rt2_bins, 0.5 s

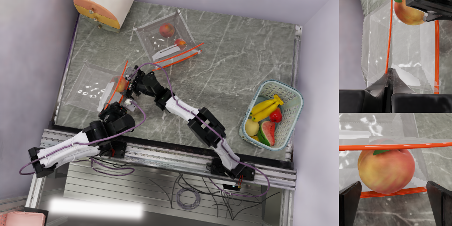R 302 248 89, 21 93 -29, 97 -23 -4, 92. L 175 290 173, 83 23 -51, -23 -69 -68, 1. Camera -52 -11 1371, 19 3 -98, 17 -99 0

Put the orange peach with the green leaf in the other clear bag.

0 126 129 128 127 129 128 1 128 129 127 130 129 128 253
